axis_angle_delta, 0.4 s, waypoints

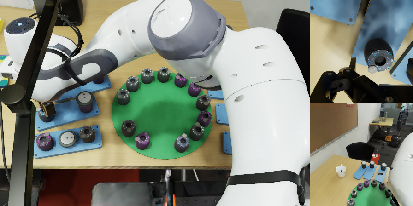R 474 484 72, -7 8 -99, -81 -59 1, 82. Camera -12 202 877, 53 -10 -84, -5 -100 9

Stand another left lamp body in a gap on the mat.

position: -0.2 0.0 -4.0; rotation: 0.74 0.68 -0.05 0.1; gripper: 8.2
